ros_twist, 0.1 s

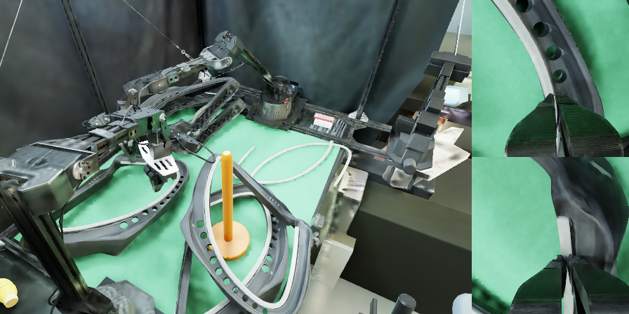R 265 73 83, 0 35 -93, 57 -77 -29, 0. L 102 151 111, 4 13 -99, -91 42 2, 0. Camera -335 523 723, 34 -65 -68, -89 -47 1

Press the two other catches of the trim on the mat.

right_twist: {linear: {x: 0.000, y: 0.000, z: 0.003}, angular: {x: 0.00, y: 0.00, z: 0.00}}
right_gripper: {position: 0.000}
left_twist: {linear: {x: 0.043, y: 0.140, z: 0.015}, angular: {x: -0.05, y: 0.00, z: -0.03}}
left_gripper: {position: 0.000}
